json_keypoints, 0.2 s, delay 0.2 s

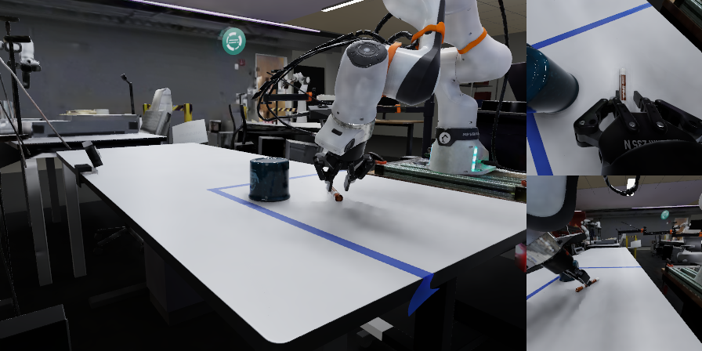R 535 31 31, -30 -50 -81, -87 49 2, 38. Camera 1140 661 218, -52 -83 -19, -85 53 -1
{"arm": {"points": [571.5, 91.6, 128.1, 560.3, 17.0, 30.5, 510.1, 45.4, 31.5]}}

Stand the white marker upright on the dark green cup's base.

{"arm": {"points": [571.5, 84.4, 117.3, 561.9, 10.6, 18.9, 512.6, 39.0, 18.9]}}
